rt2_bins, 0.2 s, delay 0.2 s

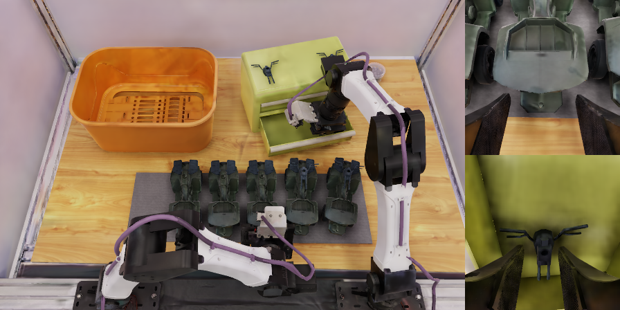R 457 -231 48, 4 21 -98, 97 23 9, 35. L 148 -42 42, 91 2 -42, 1 -100 -2, 68. Camera -183 21 969, 51 2 -86, 1 -100 -1

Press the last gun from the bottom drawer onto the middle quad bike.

0 128 128 127 128 128 128 255 128 128 128 128 128 128 168
